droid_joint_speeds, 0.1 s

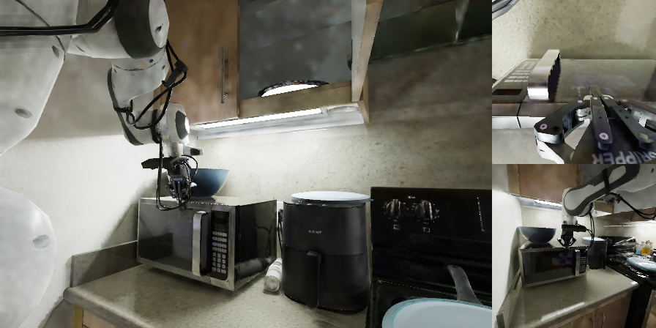R joints 10 16 17 -97 -12 120 37, 622 267 265, 17 -3 -99, 9 100 -1, 0. Camera -30 -286 359, 90 43 7, 43 -90 1

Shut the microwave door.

[-0.02, -0.33, 0.00, 0.04, 0.14, -0.36, -0.12, 0.54]
